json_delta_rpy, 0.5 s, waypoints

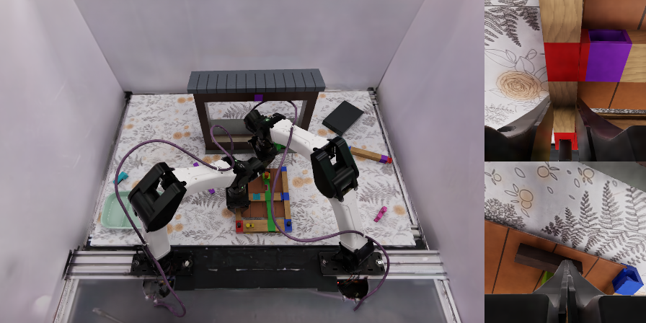R 358 -39 40, 20 9 -98, 39 -92 -1, 0. L 181 59 23, 9 1 -100, 4 -100 -1, 20. Camera -179 23 949, 51 2 -86, 0 -100 -2

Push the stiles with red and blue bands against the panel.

{"right": {"position": {"x": -15.8, "y": -0.2, "z": -8.5}, "rotation": {"roll": -0.5, "pitch": 0.7, "yaw": 0.4}}, "left": {"position": {"x": -0.9, "y": 4.6, "z": -7.9}, "rotation": {"roll": 1.5, "pitch": 0.4, "yaw": 0.0}, "grip": 0.00}}
